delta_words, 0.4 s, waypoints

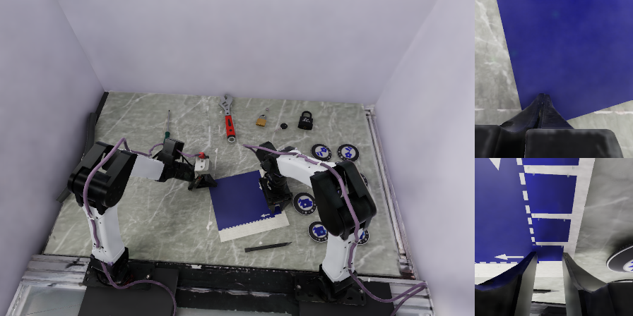R 139 906 371, 1 100 -2, 97 -1 26, 28. L -74 900 458, 92 40 -4, -4 0 -100, 0. Camera 920, 1 85 53, 100 -1 0

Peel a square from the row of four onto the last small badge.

R right 1 up 26 away 8 tipaway 6 tipleft 2 close 28 L left 13 down 21 near 5 tipnear 4 ccw 2 tipleft 5
